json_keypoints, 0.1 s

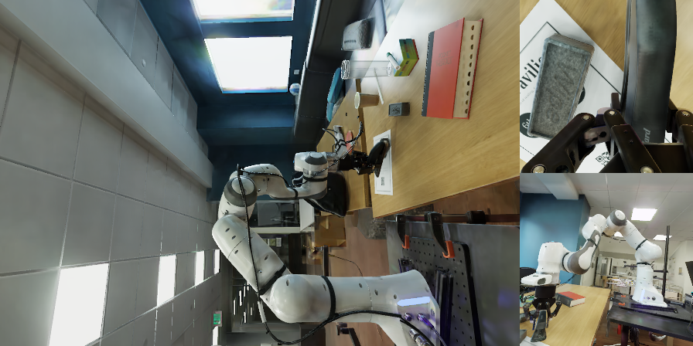R 450 417 65, -1 1 -100, -77 -64 0, 41. Camera 208 -823 499, 16 99 5, 0 5 -100
{"arm": {"points": [451.3, 415.7, 185.0, 473.6, 436.4, 64.9, 426.5, 396.9, 65.1]}}

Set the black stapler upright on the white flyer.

{"arm": {"points": [430.8, 448.6, 185.9, 439.5, 454.6, 65.8, 421.6, 442.5, 65.9]}}
